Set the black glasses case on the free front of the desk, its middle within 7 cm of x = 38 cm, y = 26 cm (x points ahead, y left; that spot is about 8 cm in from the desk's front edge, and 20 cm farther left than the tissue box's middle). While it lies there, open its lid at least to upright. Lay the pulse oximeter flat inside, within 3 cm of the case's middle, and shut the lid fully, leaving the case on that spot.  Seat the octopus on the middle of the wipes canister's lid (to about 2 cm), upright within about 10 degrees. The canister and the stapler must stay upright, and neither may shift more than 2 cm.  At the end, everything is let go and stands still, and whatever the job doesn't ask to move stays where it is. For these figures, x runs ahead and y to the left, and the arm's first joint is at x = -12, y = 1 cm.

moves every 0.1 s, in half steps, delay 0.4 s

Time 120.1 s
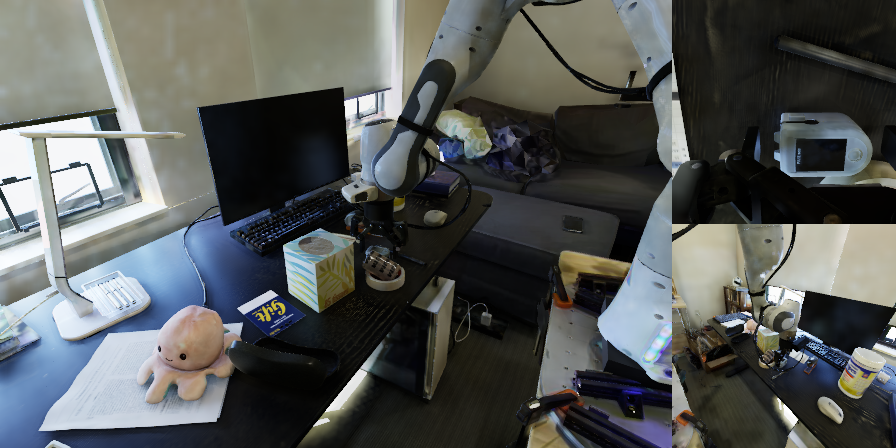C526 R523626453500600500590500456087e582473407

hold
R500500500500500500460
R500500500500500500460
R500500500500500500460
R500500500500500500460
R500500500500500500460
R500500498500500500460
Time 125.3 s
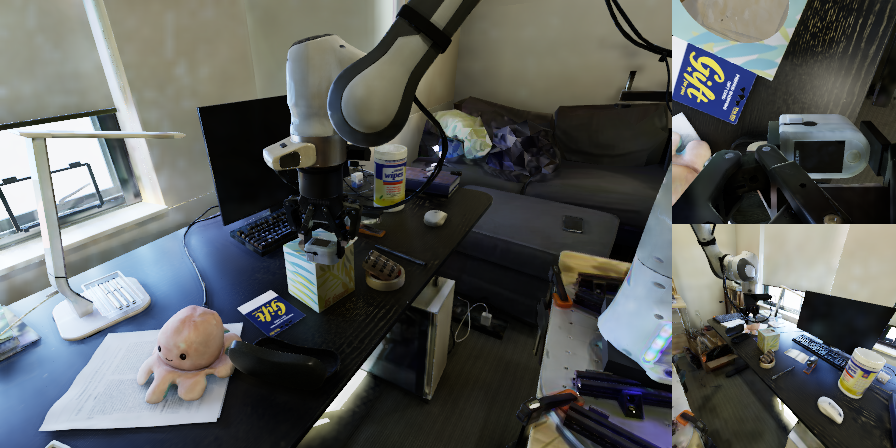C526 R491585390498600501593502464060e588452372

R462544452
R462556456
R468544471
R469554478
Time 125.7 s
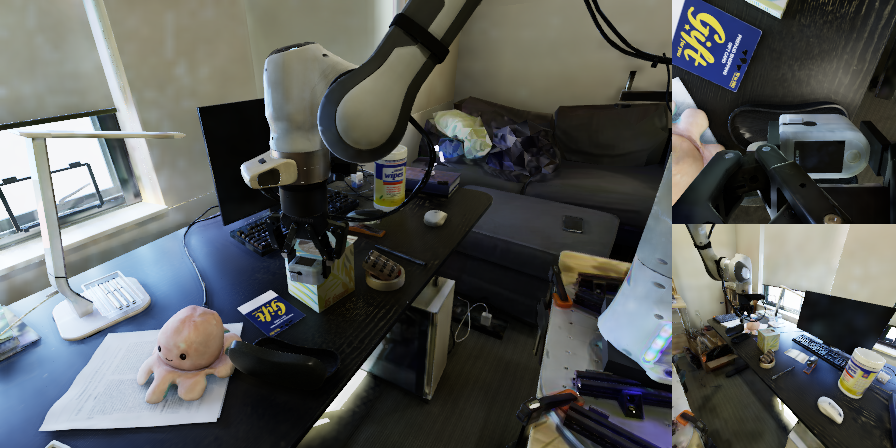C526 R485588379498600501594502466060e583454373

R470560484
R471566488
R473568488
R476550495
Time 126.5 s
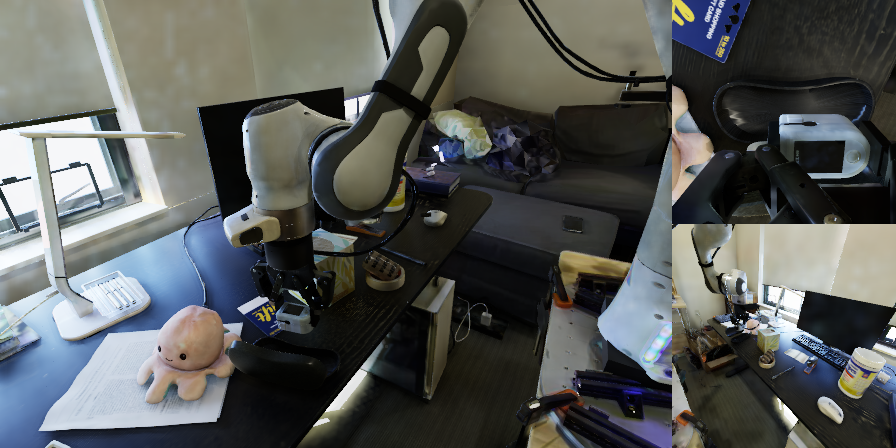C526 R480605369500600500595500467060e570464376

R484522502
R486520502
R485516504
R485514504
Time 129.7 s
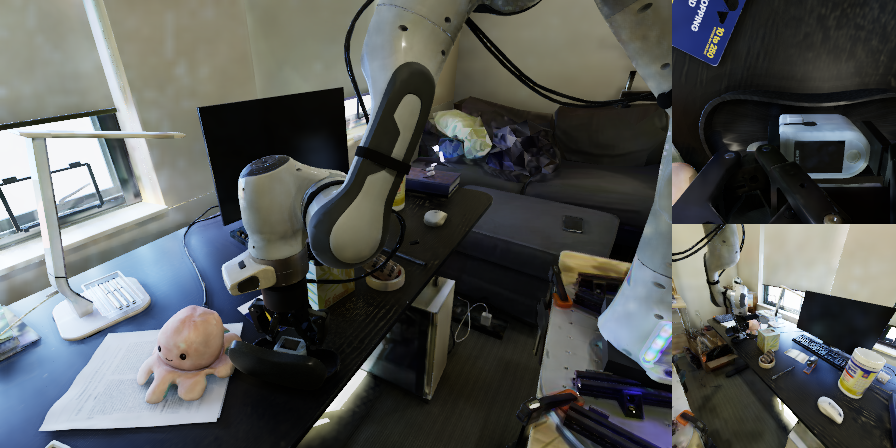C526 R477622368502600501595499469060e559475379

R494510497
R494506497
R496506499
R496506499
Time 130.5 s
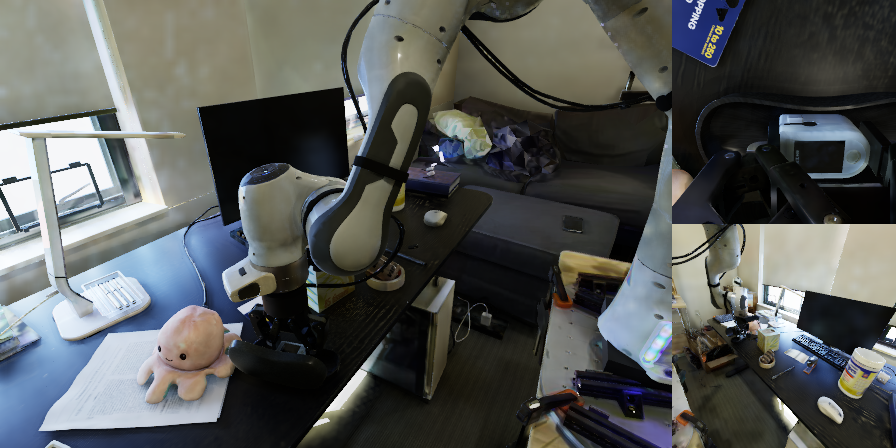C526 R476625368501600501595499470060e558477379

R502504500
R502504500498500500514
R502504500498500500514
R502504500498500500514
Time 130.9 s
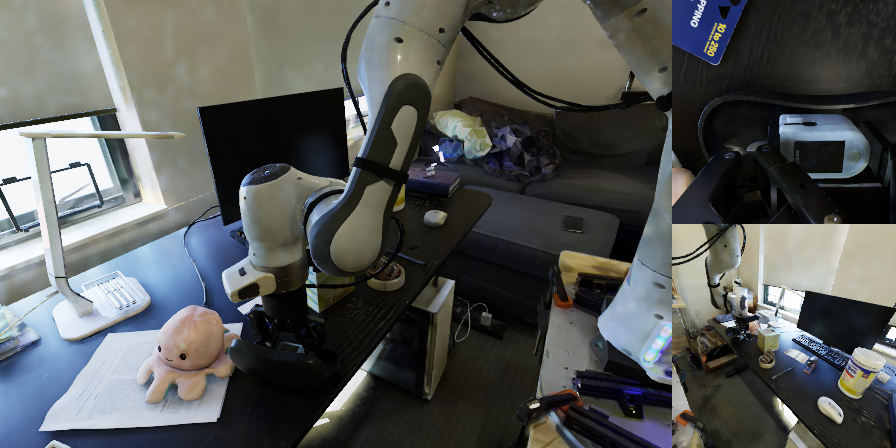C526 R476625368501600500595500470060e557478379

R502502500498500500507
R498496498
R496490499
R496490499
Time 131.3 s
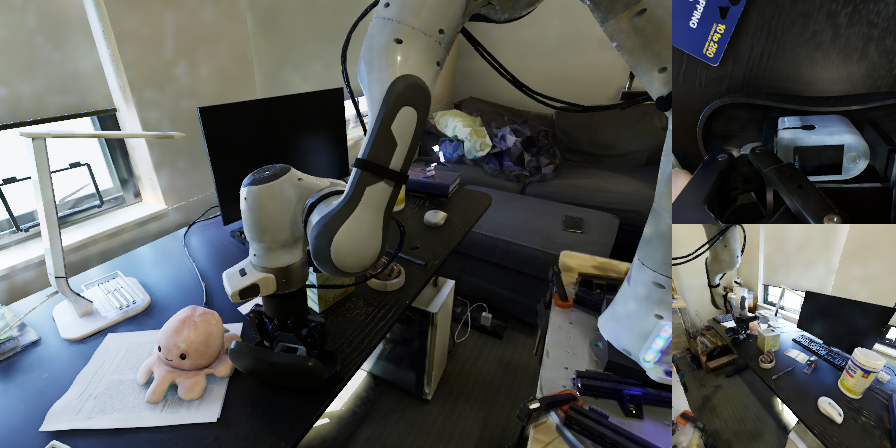C526 R476626368501600500595500470070e557478379

R500490498
R503492496
R504494499
R504494499
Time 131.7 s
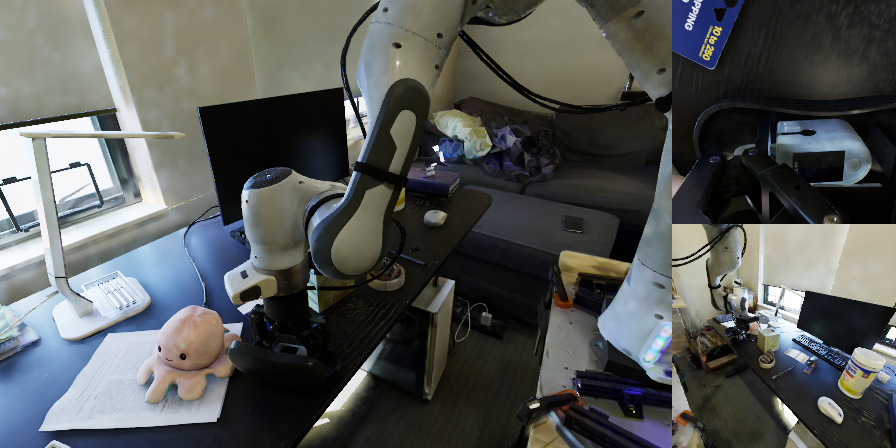C526 R476626368500600500595500469073e557478379

R506464501
R506434501
R508392499
R514360498
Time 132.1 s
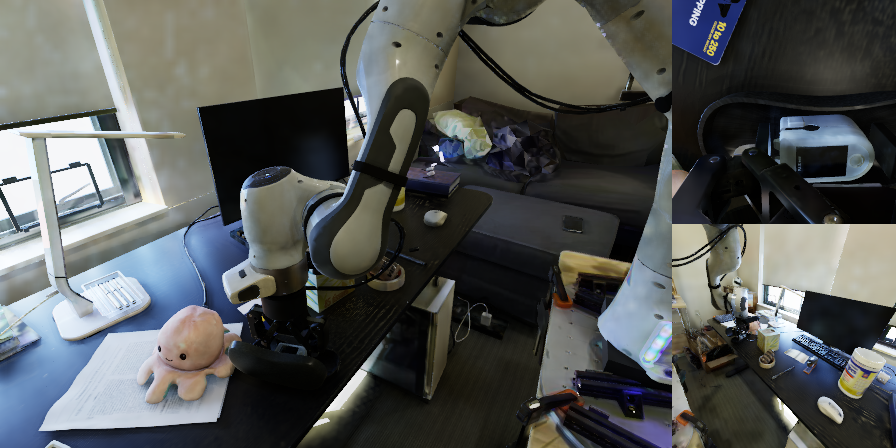C526 R475626368500600500595500470073e557478379

R510356469
R508366441
R503412416
R501454405
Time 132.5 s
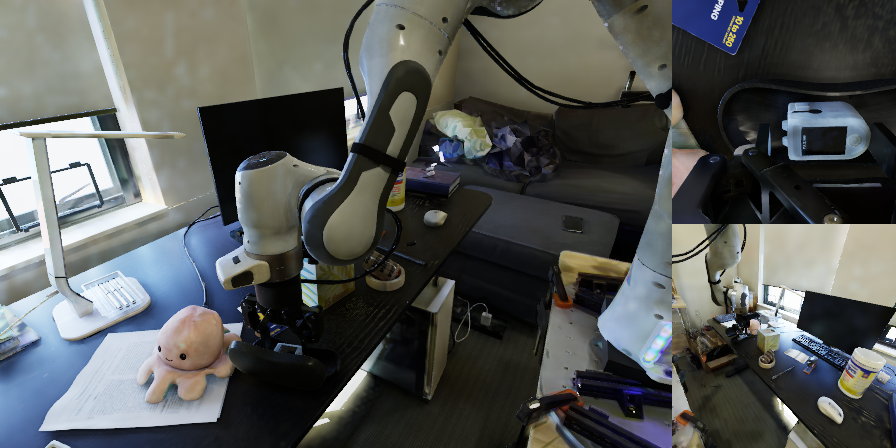C526 R473618367499600498595501470073e560475379

R496486409
R489514414503506496500
R481528419503506496500
R481554445503506496500
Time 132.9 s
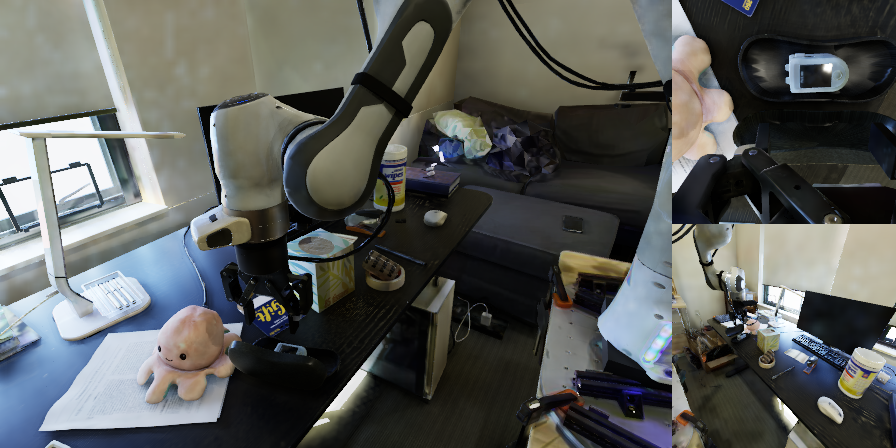C526 R471599359498600499596501472073e567466375

R484576472503506496500
R491580509505506497500
R494576531504506499500
R497552550502506502500
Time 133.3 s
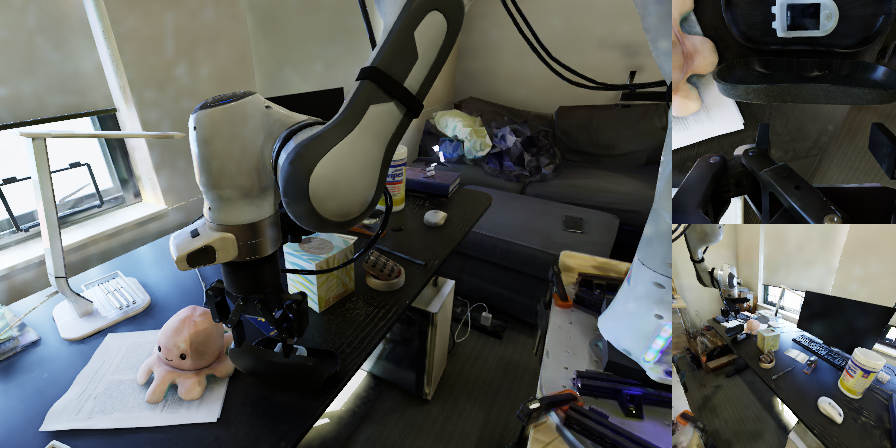C526 R470599345499600498596501473073e565466371

R500528559502506502500
R506512563
R513504570
R521508571
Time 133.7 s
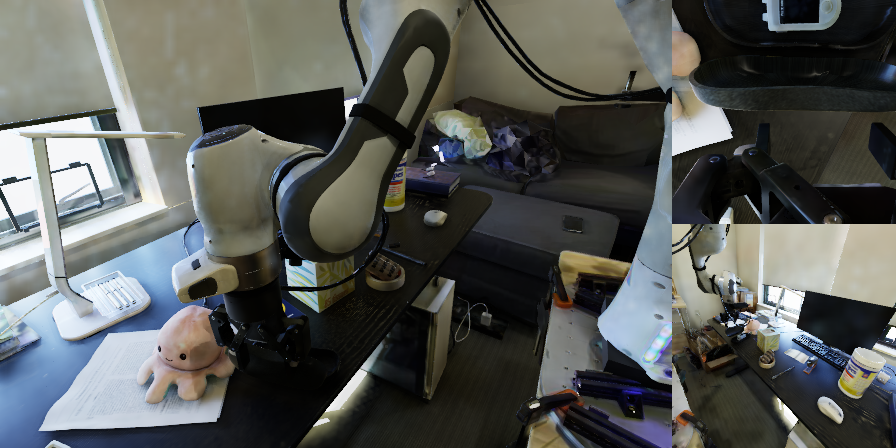C526 R471608346502600499596498472073e561470371

R525512568
R526516562
R527518556
R521514539
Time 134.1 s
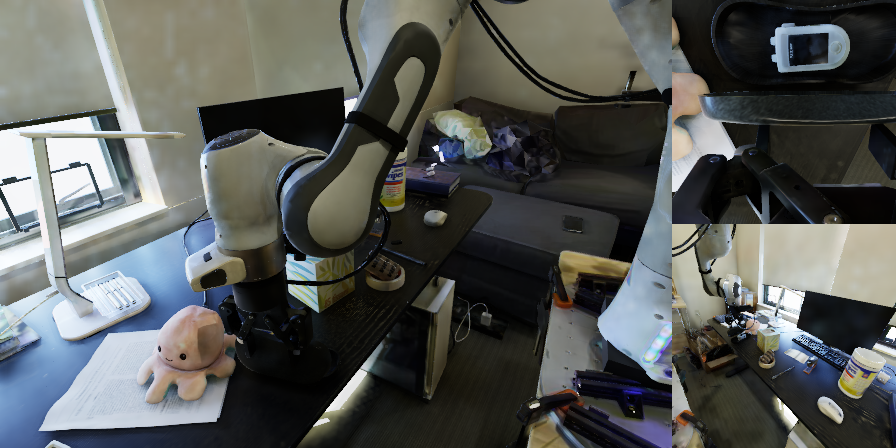C526 R471610355502600499595498470073e561471374

R518516533
R514518528
R513520526
R509522521
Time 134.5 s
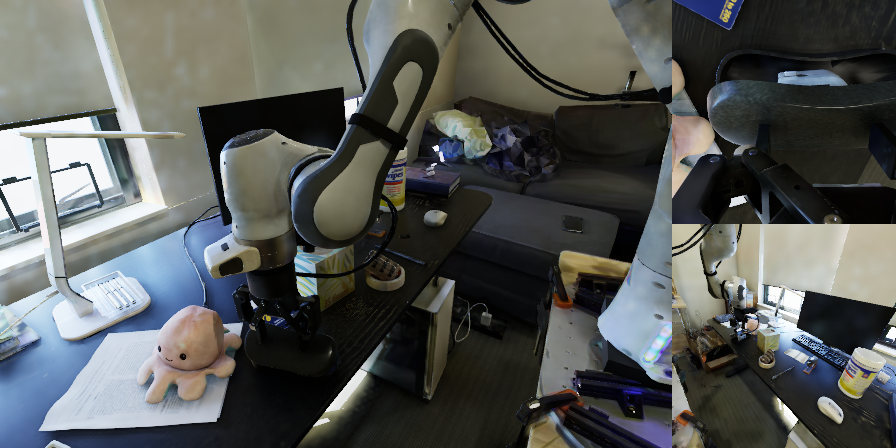C526 R474612363502600498595498469073e562471378

R508524515
R505528511
R503526506
R501528506
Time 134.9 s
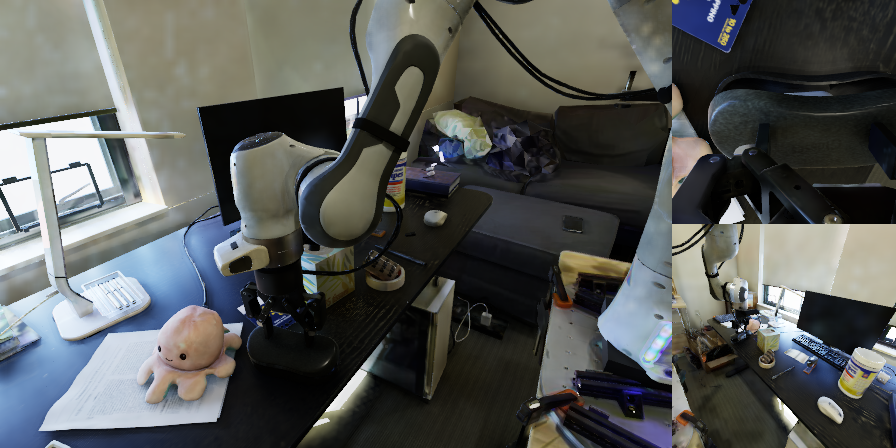C526 R476614367502600499595498469073e563471379

R501528504
R499528504
R500524502
R498520502
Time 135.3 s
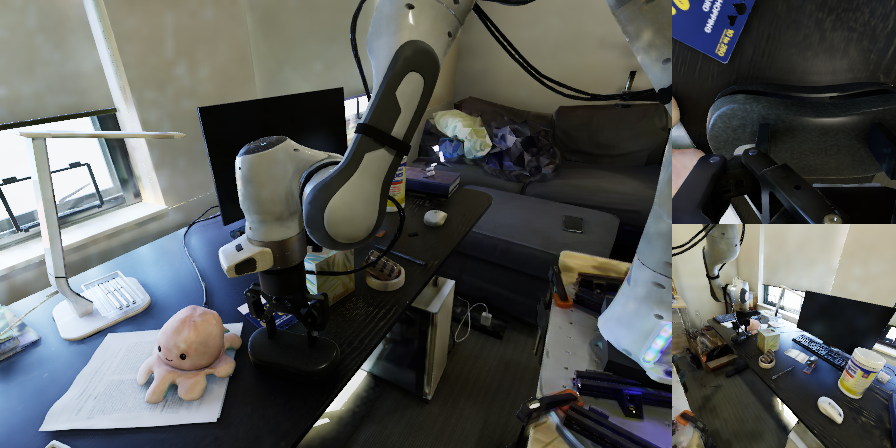C526 R477616369502600499595498470073e562472380

R498516502
R496514501
R496514501
R496514501
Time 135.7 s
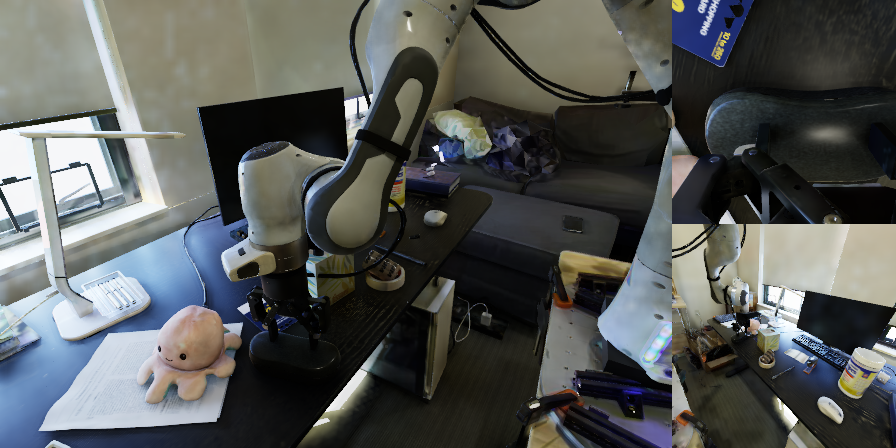C526 R477618369502600499595498470073e562473380

R498514502
R500512498
R501512496
R503512496
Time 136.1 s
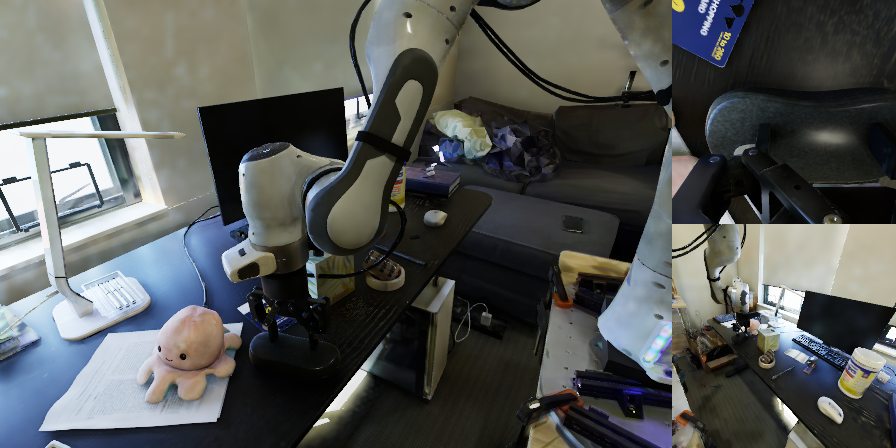C526 R477618369501600499595499470073e562473380

R503512496
R503512496
R500482498
R498452498
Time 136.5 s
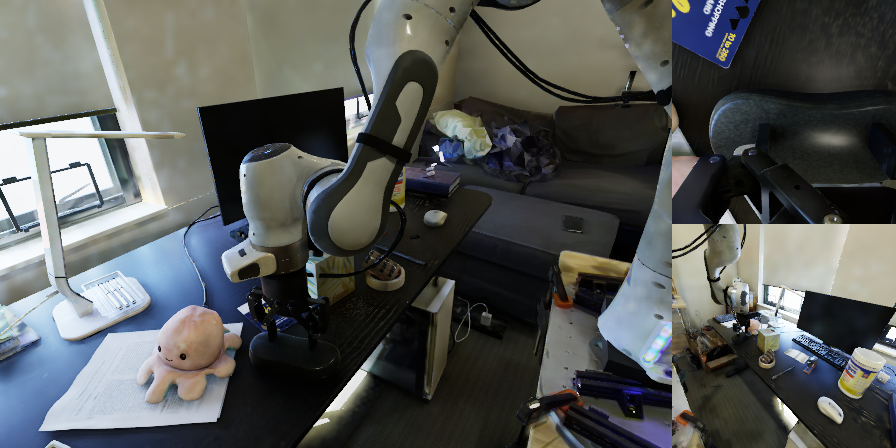C526 R476618370500600500596500471073e562473380

R492438499497516504511
R486424500495528505511
R484422502493542507508
R484426502491550509500
R486434502490554511500
R486438500490556511500
R488442500488556511500
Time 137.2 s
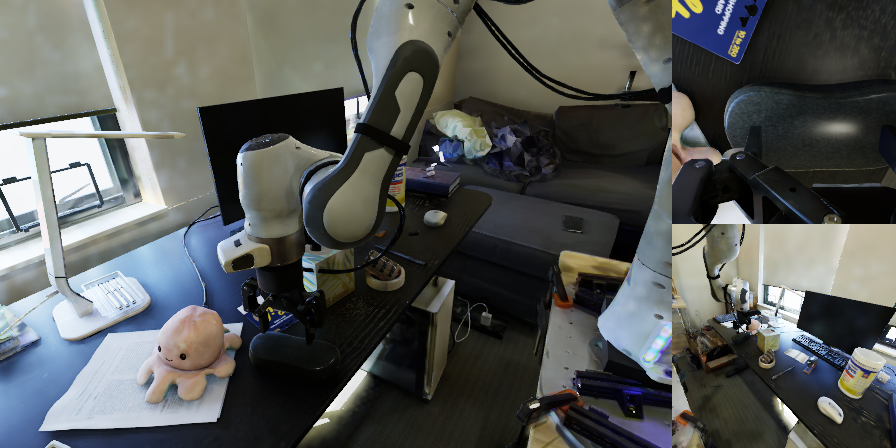C526 R474613370498600499594502465085e563471379

R488442500488556511500
R488444502488556511500
R487444504490556511500
R487446504490558511500
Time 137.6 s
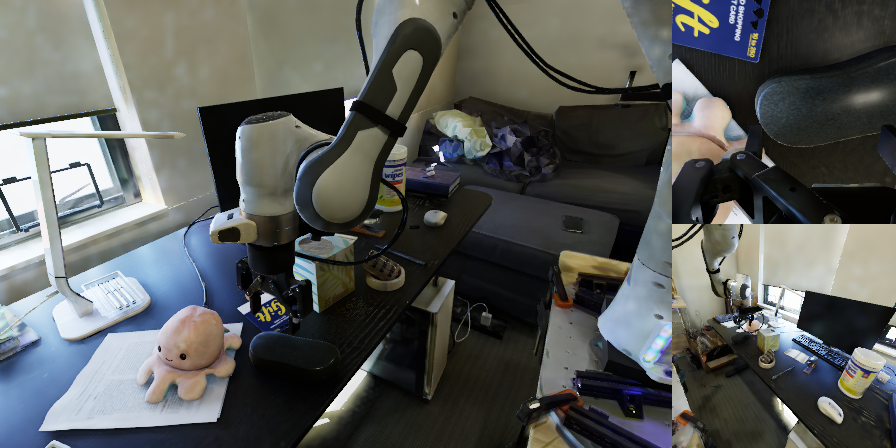C526 R469606370491600496582505443084e565468378

R487448504490558511500
R486452500491556509500
R484456498491556509500
R482458496488556511500
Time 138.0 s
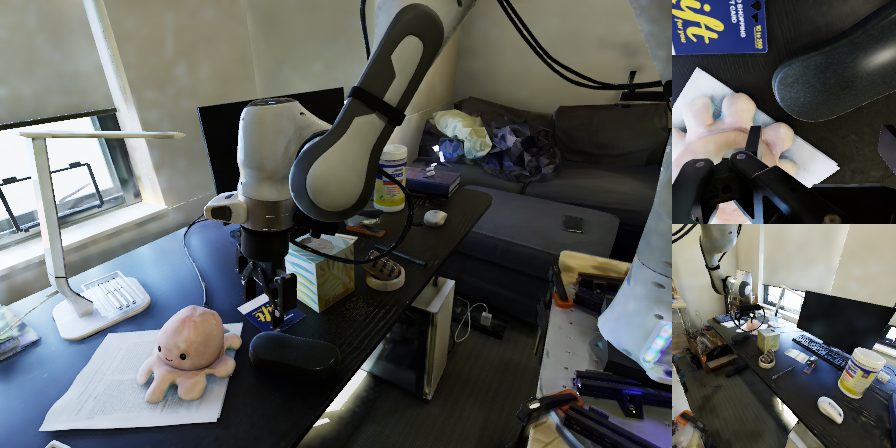C526 R464601371483598494564506424084e567466377

R480460495488556511500
R478464497488556511500
R474466498491556509500
R468470496489556509500
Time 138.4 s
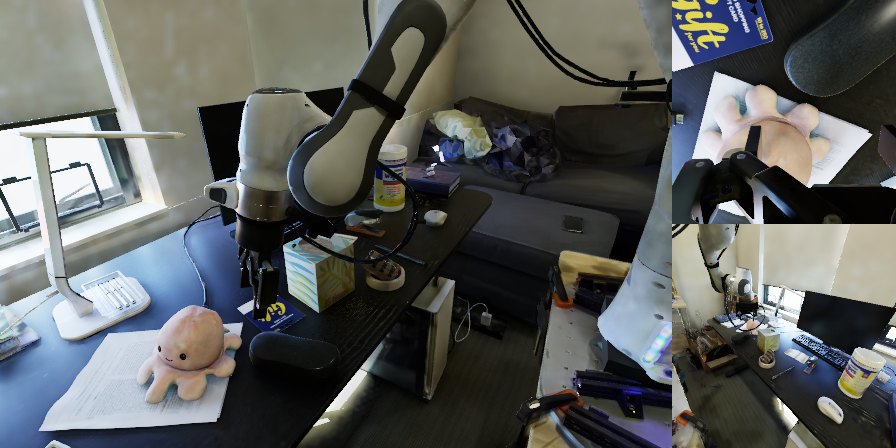C526 R459596372476597495541506409084e568465375

R462474495488556511500
R458480494488556511500
R454486496488558511500
R450494493488556511500
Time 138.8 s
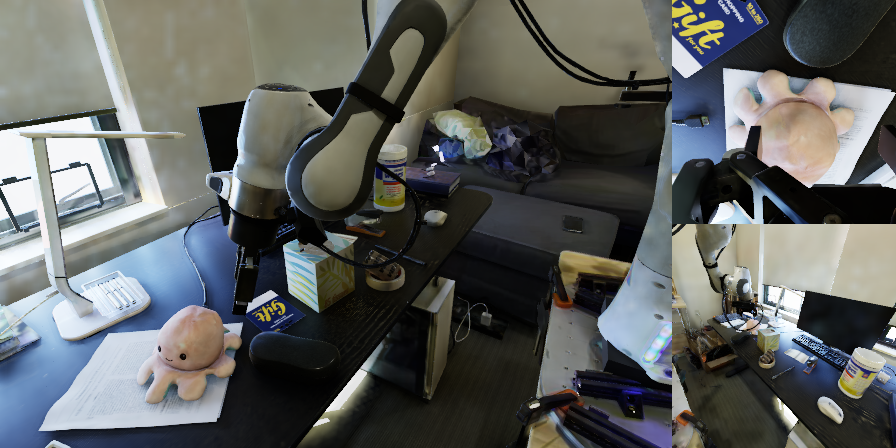C526 R455594372468595498516503401084e567465371

R446500493486556510500
R446508495486556512500
R450512497488552511500
R460512499491542509500
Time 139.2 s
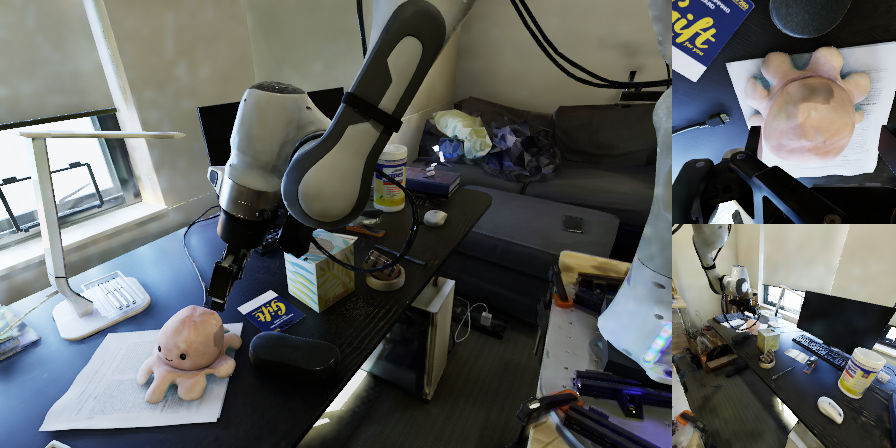C526 R449591372463593503489499401084e565465366

R466514497493528505500
R472512500494516501500
R475514503494510499500
R477512505496508499500
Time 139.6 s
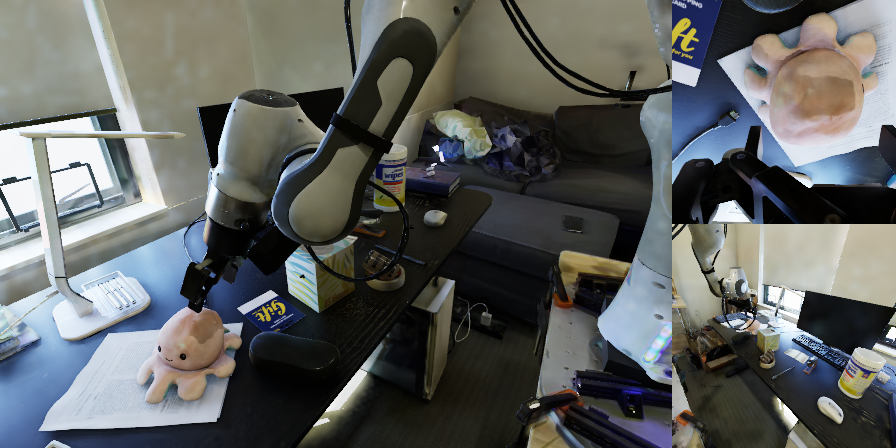C526 R443592372458591509466493406084e561468360

R481514504496508499500
R481516504496506499500
R484514502496506499500
R486510500496506499500
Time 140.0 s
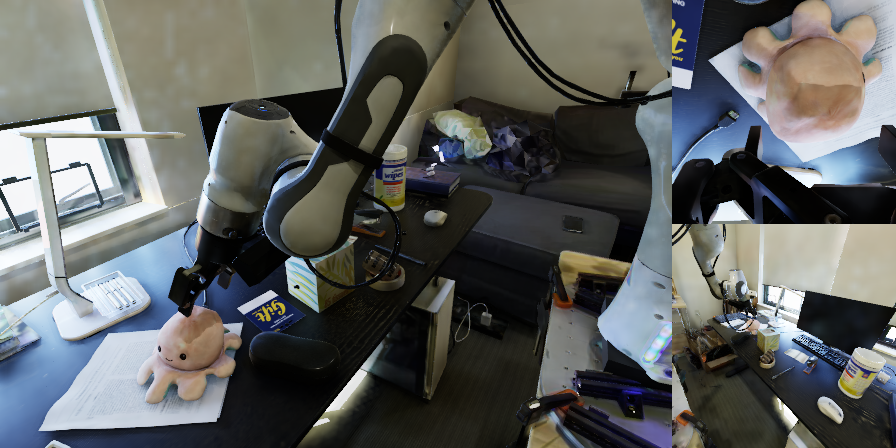C526 R440594371457590510460491409084e559471357

R490506501496506499500
R492502501496506499500
R494500499494506497500
R494500499494506497500
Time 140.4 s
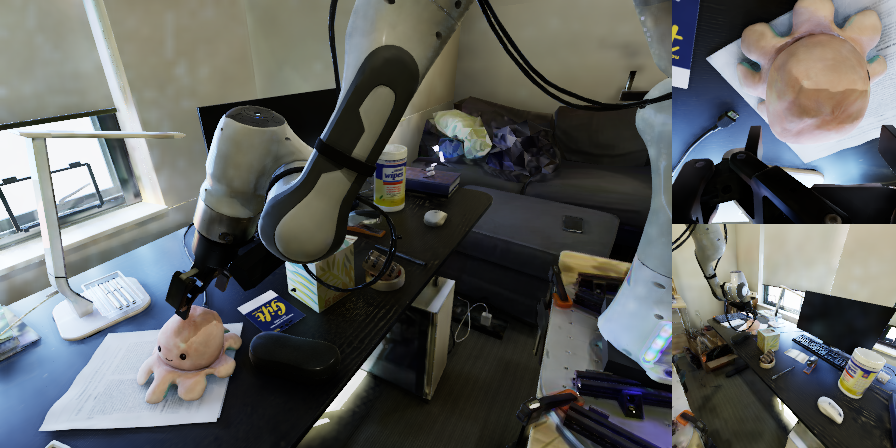C526 R438596372457590511459491409084e557473357

R496500497496504497500
R501504496
R505504497
R504502499
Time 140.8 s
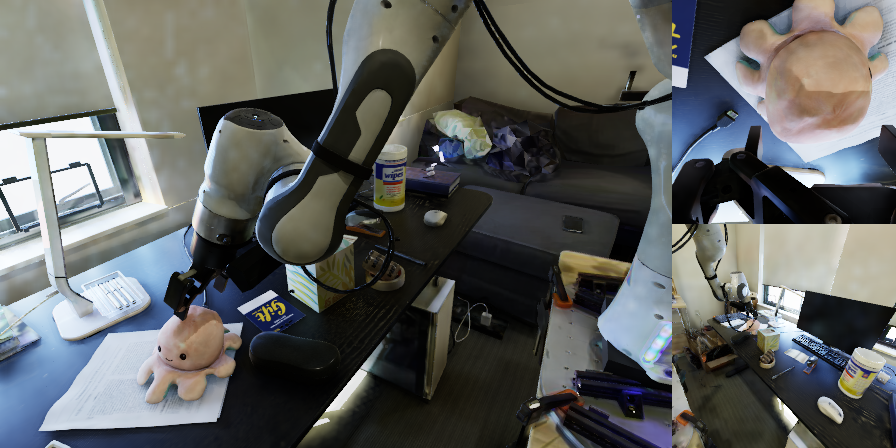C526 R437596372457590511458491410084e556473357

hold
hold
hold
hold
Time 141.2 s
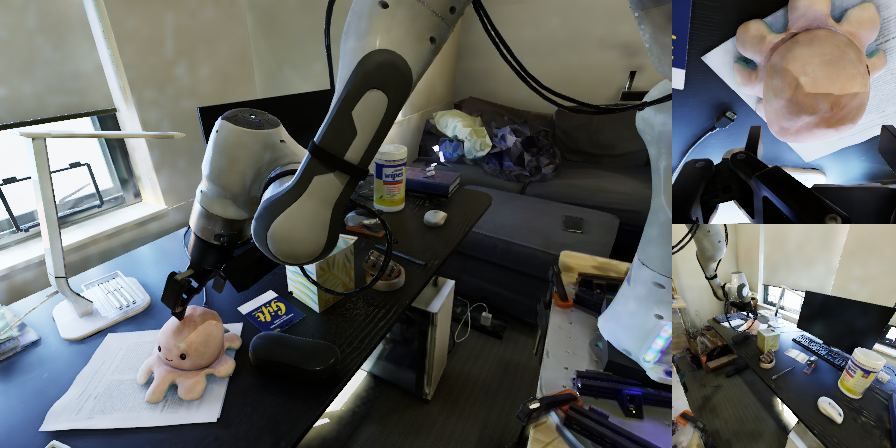C526 R436596372457590510457490410084e556474357

hold
hold
R494506499500496500500
R488512498
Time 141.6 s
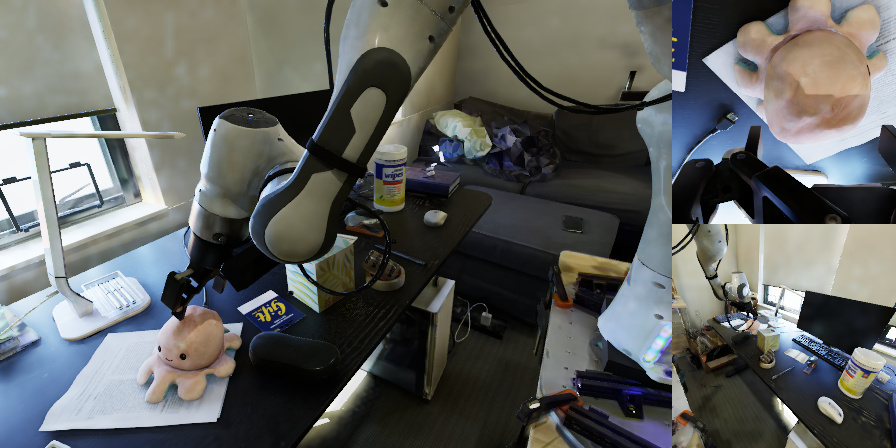C526 R436596372458590510456490411084e556474358

R480518499500492500500
R474524500502488500500
R471530502502488500500
R473532504502488500500
R475534505502490500500
R479536505502492500500
R481536504504494501500
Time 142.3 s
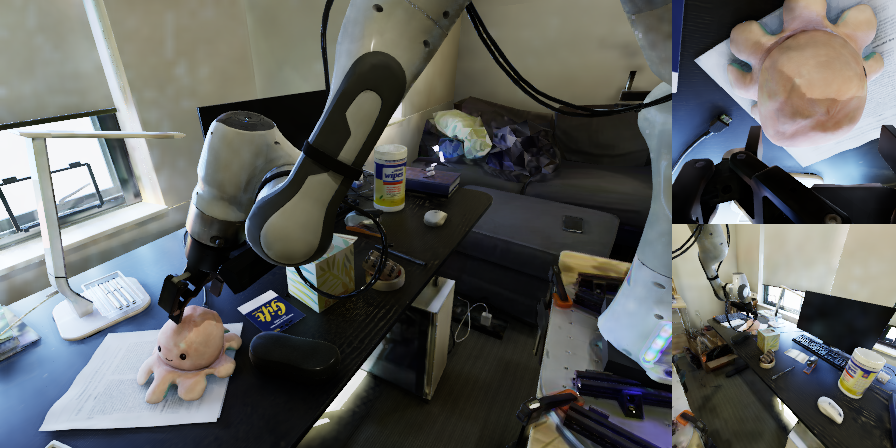C526 R435598371458590508458489410084e555476359

R484538502504494501500
R484536502504494503500
R484536502504494503500
R484526502504494503500
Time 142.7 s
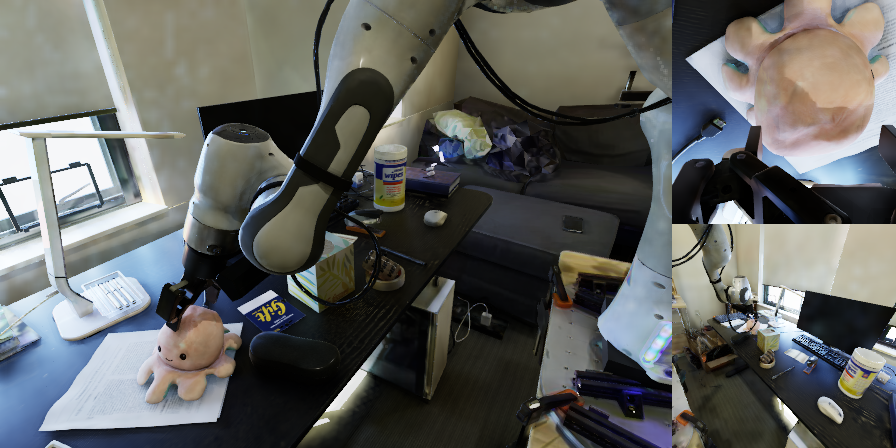C526 R433602372458591507460489409084e552479361

R484524502503494505500
R484522502503494505500
R486524502503494505500
R488522502503494505500
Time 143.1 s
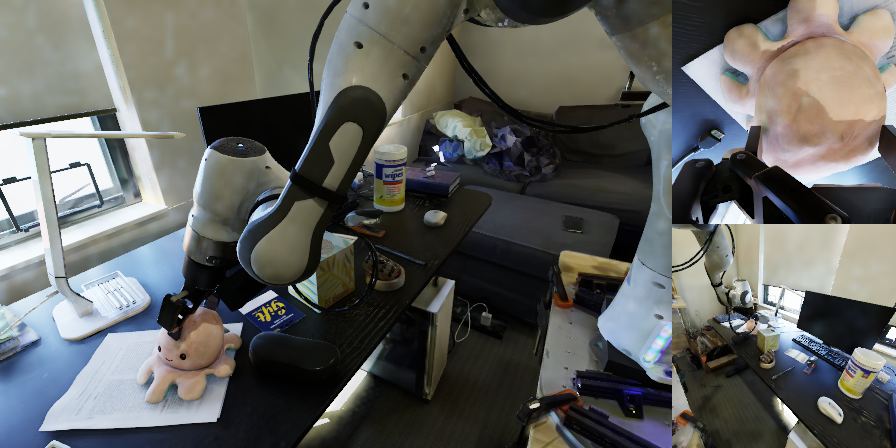C526 R432607372459591507460489409084e550483361

R488524502503494505500
R488526502503494505500
R487528504503494505500
R489526505503494505500
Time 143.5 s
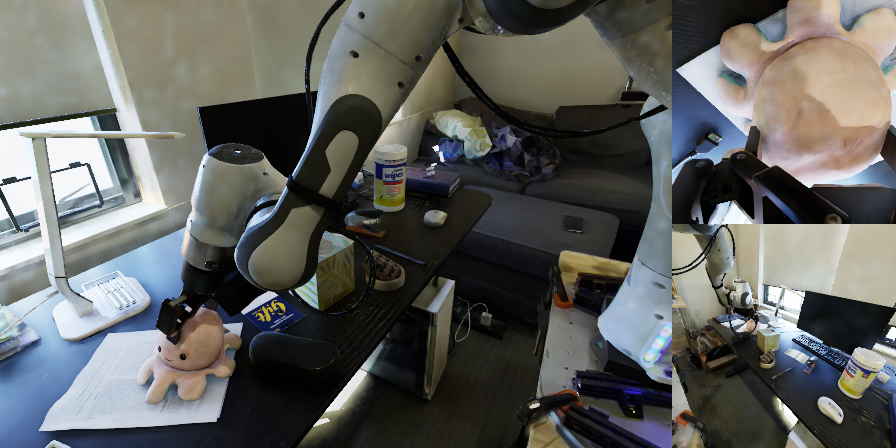C526 R431609372459591507460489409084e549485361

R491524505503494505500
R491522505503494505460
R491522505503494505460
R492522503503496505460
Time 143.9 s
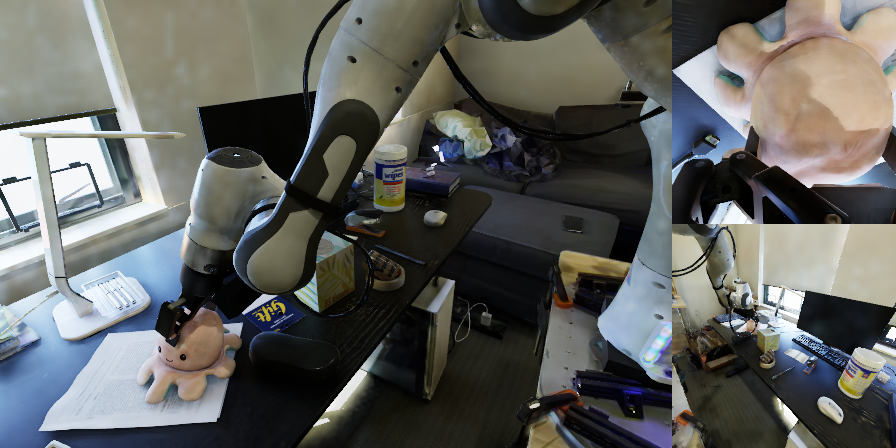C526 R430610372459591507460489409085e548486361

R492524503503496505460
R492524503503496505460
R492524503503496505490
R492522503503496505490
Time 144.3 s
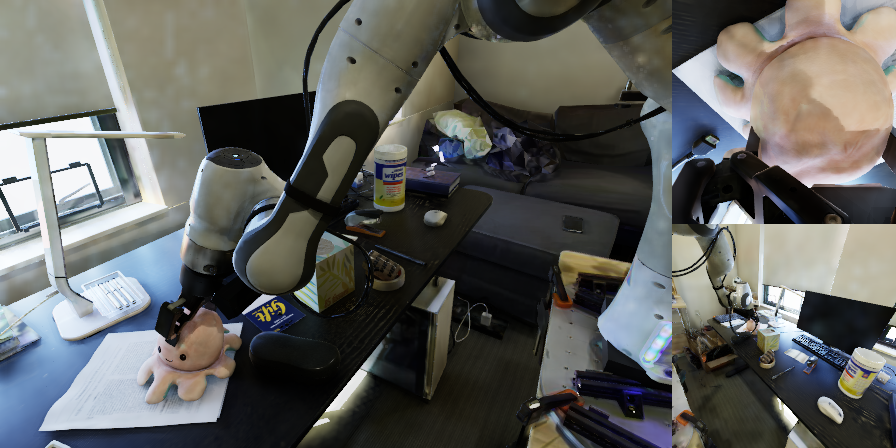C526 R430610372459591507460489409084e548486361

R492522503503496505490
R492524503503496505490
R492524503503496505490
R492524503503496505490
R492524503503496505490
R492524503503496505490
R492524503503496505490
R492524503503496505490
R492524503503496505490
R492524503503496505490
R495500505503496505490
R499476506503496505490
R503454506503496505490
R507434507504496503490
R516404514504498503490
R530384520502502500490
R545362526502506498490
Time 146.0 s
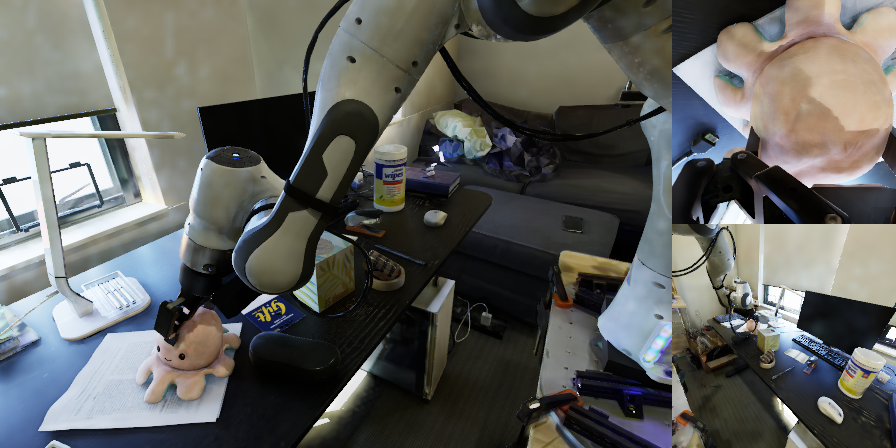C526 R430609372459591507460489409084e549485361

R554348532502510498490
R565344541501512496490
R574346548501516496490
R586364568500518498490
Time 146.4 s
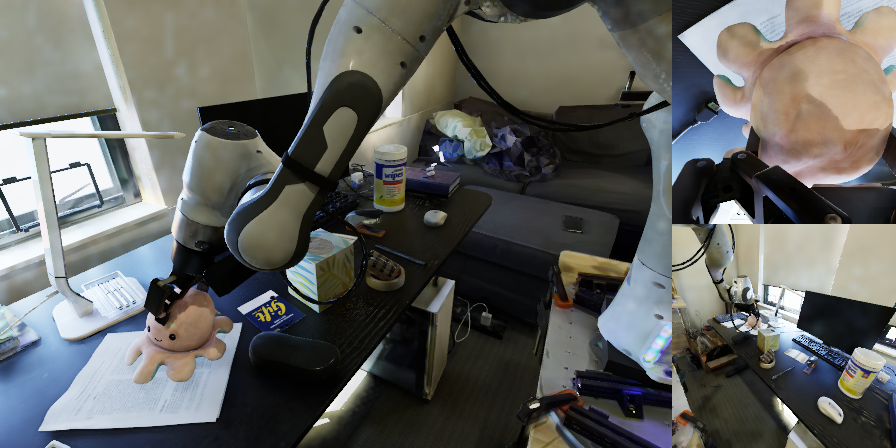C526 R428598374457590508460488409084e552480361

R595382586500518498490
R595418588498518498490
R591444585498514498490
R584462578498512500490
